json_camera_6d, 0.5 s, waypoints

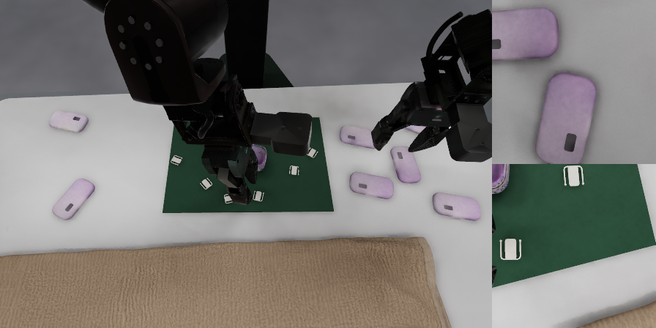R 8 47 565, 24 50 83, -23 86 -45, 29. L 307 -32 604, 0 47 88, -100 -4 2, 60. Camera 559, -1 -47 -88
{"right": {"position": [0.008, 0.047, 0.565], "rotation": [0.942, 0.081, -0.327, -0.232, 0.860, -0.454], "gripper": 0.029}, "left": {"position": [0.307, -0.032, 0.604], "rotation": [-0.049, 0.883, -0.467, -0.999, -0.043, 0.024], "gripper": 0.060}}

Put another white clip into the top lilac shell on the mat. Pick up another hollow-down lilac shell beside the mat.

{"right": {"position": [0.008, 0.046, 0.565], "rotation": [0.942, 0.080, -0.326, -0.230, 0.861, -0.454], "gripper": 0.029}, "left": {"position": [0.337, -0.030, 0.611], "rotation": [0.110, 0.877, -0.467, -0.994, 0.099, -0.047], "gripper": 0.060}}
